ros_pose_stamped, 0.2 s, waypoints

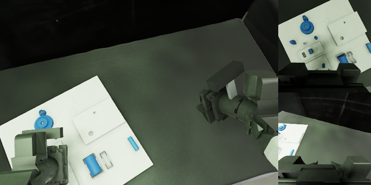R 331 -268 134, 72 27 -64, 35 -94 0, 48. L 268 194 59, 33 -7 -94, -21 -98 0, 35. Camera 140 -7 754, 41 -12 -90, -29 -96 0
right_pose: {position: {x: 0.3313, y: -0.2679, z: 0.1337}, orientation: {x: -0.892, y: -0.159, z: -0.417, w: 0.077}}
right_gripper: {position: 0.0478}
left_pose: {position: {x: 0.2683, y: 0.1941, z: 0.0595}, orientation: {x: 0.980, y: -0.102, z: 0.172, w: 0.016}}
left_gripper: {position: 0.0351}

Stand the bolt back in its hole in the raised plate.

right_pose: {position: {x: 0.3311, y: -0.2678, z: 0.1334}, orientation: {x: -0.892, y: -0.159, z: -0.417, w: 0.077}}
right_gripper: {position: 0.0475}
left_pose: {position: {x: 0.2705, y: 0.1942, z: 0.0516}, orientation: {x: 0.980, y: -0.101, z: 0.172, w: 0.019}}
left_gripper: {position: 0.0352}
